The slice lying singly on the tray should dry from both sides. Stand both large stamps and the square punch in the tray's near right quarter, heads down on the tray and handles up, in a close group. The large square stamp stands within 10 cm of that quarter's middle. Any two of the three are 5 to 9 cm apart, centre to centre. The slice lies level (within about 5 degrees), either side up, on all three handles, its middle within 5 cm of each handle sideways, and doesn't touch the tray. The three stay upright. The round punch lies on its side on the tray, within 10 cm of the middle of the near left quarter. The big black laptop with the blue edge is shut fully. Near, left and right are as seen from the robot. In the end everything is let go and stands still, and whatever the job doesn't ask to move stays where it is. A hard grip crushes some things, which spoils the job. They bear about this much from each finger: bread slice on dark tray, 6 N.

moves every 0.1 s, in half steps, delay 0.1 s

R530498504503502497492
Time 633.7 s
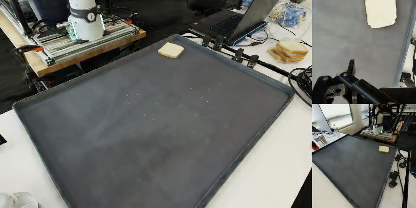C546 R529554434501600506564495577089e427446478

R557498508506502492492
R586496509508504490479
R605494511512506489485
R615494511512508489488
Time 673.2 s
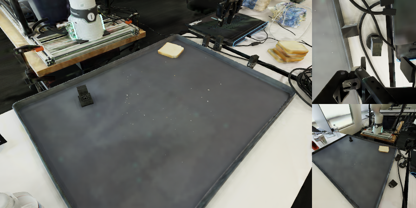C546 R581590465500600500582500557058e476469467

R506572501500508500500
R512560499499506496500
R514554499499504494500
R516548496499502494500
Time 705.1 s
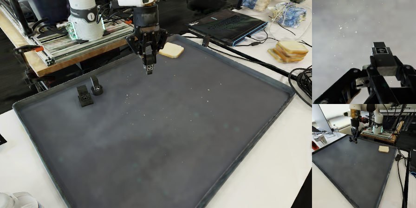C546 R495588381509598482591499542030e434449459

R443486458498492498490
R441484456496492499490
R436484455496492501490
R427484451496492501490
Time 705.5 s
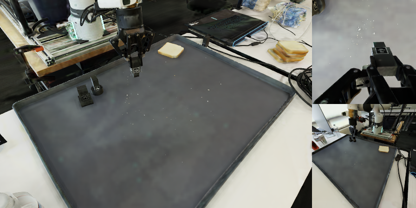C546 R484588377509598483591499542030e430449460

R442484454496492501490
R440484452496492499490
R438486451496492499490
R426486447496490499490
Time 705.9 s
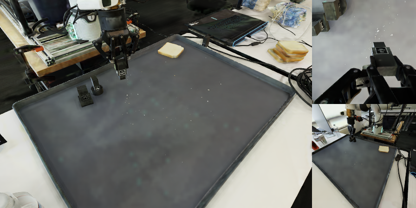C546 R473588373509598483590499543030e428448460

R439486450496492501490
R442502452496492501490
R444518451496492501490
R449526454496490501490
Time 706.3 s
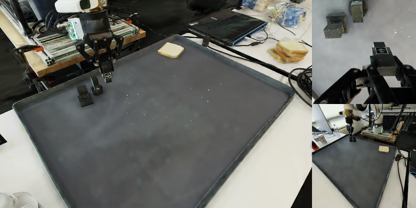C546 R462589370510598483590498543030e426448459

R461546455495492503490
R478560458495492503490
R491560461495492505490
R500560463497492505490
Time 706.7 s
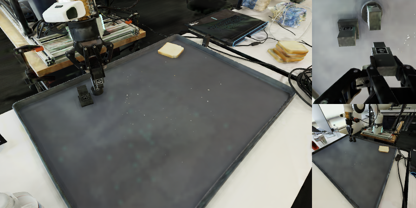C546 R456596369511598483590497543030e429450455

R508552461497492505490
R511540459497492503490
R513532456497492503490
R515528456496492501490
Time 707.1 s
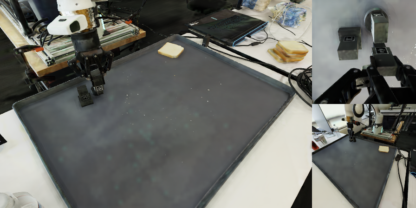C546 R455602369510598483590498543030e434452450

R515524456496492501490
R516520455496492501490
R517520457496492501490
R517522457496492501490
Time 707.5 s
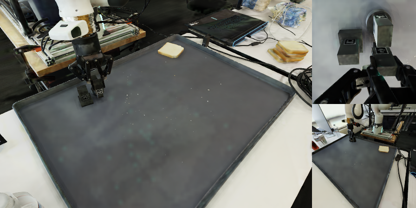C546 R455605369509598483590499544030e436454447

R517520459496492501490
R517516459496492501490
R517510459496494499490
R520506461498494498490
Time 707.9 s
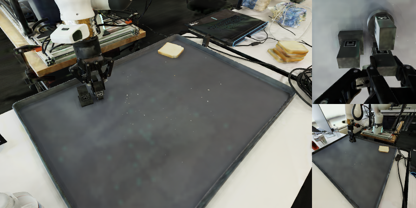C546 R455607369509598483590500544030e437455445

R520504461498494498490
R520504461498492498490
R517504465498494498490
R513504475
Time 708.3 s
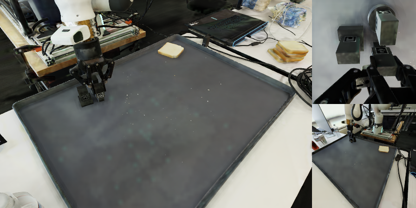C546 R456607366510598482589500546030e437456443

R507504486
R505500495
hold
R501496504
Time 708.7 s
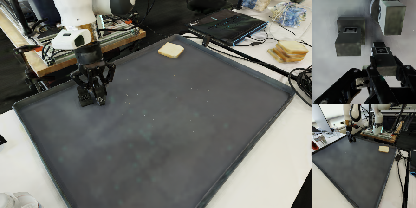C546 R457608363510598481589500546030e438457441

R501496506
R501496506
R499496506
R499496504
R499496504
R499496504
R499496504
R499496504500500500517
R499496504500500500517
R499496504500500500517
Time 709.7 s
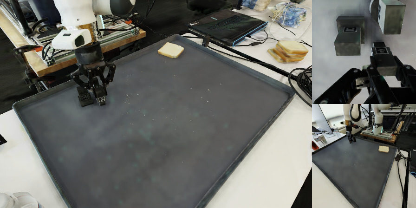C546 R457608363510598481589500546037e438457441

R499498504500500500510
R499498504
hold
hold
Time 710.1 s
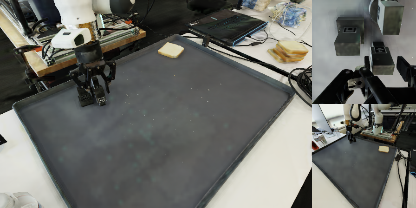C546 R457608364510598481589500546048e438456442

hold
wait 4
R500474500
R500444500
R513414511500498500500
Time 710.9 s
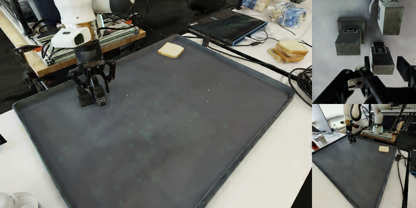C546 R457606363510598481588500547047e436455445

R526392525502496498500
R546408549500484492500
R558432565499472488500
R543462556500476490500
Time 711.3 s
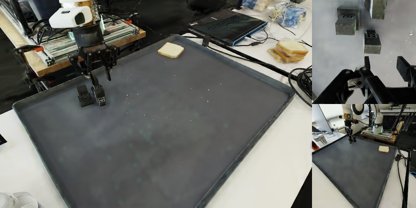C546 R462592367513598482584498554047e431450454

R545484555500472492500
R552496556498468492500
R555500551498468492500
R564500555498466492500
